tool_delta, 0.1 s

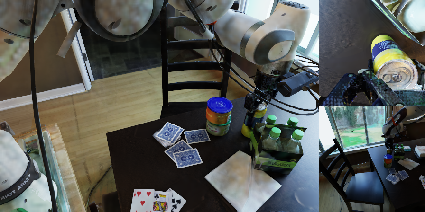R 313 508 542, -1 100 0, -85 -1 -53, 59. Camera 623, -3 66 76, 100 4 0

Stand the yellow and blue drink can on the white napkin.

R500500498499500500460
